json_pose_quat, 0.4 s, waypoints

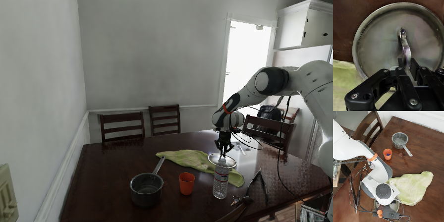R 493 -475 57, 0 1 -100, -99 15 0, 14. Camera 175 567 572, 60 -77 -22, -78 -62 3
{"arm": {"position": [0.493, -0.475, 0.057], "rotation": [0.002, -0.651, 0.759, 0.002], "gripper": 0.014}}

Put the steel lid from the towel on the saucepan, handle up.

{"arm": {"position": [0.517, -0.390, 0.189], "rotation": [-0.001, -0.785, 0.619, 0.000], "gripper": 0.000}}
